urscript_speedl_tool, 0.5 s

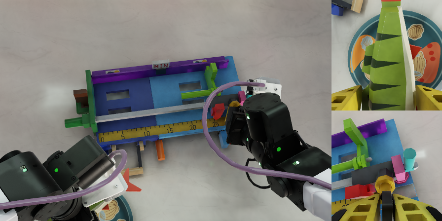R 178 749 329, -13 68 72, 98 20 -1, 11. L -126 755 140, 10 99 7, 51 1 -86, 53. Camera 859, 4 91 41, 100 -4 0

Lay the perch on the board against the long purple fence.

speedl(in_tool([0.000, 0.000, 0.000, 0.00, 0.00, 0.00]), a=5) # right
rq_move(233) # right
speedl(in_tool([0.015, -0.006, -0.005, 0.00, -0.01, 0.02]), a=5) # left
rq_move(122) # left
